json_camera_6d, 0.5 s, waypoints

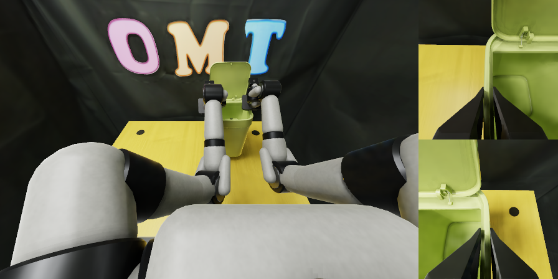R 202 -175 695, -1 -3 100, 100 -1 1, 13. L 2 -152 672, -1 -2 100, 100 -2 1, 13. Base. Camera 692, 1 -70 -72
{"right": {"position": [0.202, -0.175, 0.695], "rotation": [-0.009, -1.000, -0.029, 1.000, -0.009, 0.009], "gripper": 0.013}, "left": {"position": [0.002, -0.152, 0.672], "rotation": [-0.017, -1.000, -0.023, 1.000, -0.018, 0.014], "gripper": 0.013}, "base": [0.000, 0.000, 0.000]}

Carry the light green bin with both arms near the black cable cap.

{"right": {"position": [0.320, -0.120, 0.647], "rotation": [0.202, -0.977, -0.063, 0.958, 0.211, -0.194], "gripper": 0.000}, "left": {"position": [0.119, -0.141, 0.665], "rotation": [0.199, -0.978, -0.054, 0.961, 0.206, -0.183], "gripper": 0.000}, "base": [0.000, 0.000, 0.001]}
